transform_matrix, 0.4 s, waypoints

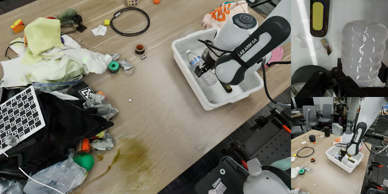R 529 -1 29, 14 -1 -99, 5 100 0, 55. Camera 245 499 794, 38 -25 -89, -55 -84 0
matrix: -0.990 0.050 0.135 0.529 0.049 0.999 -0.006 -0.001 -0.135 0.001 -0.991 0.029; gripper: 0.055

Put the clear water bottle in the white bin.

matrix: -0.990 0.050 0.132 0.525 0.049 0.999 -0.006 -0.001 -0.132 0.000 -0.991 0.031; gripper: 0.015
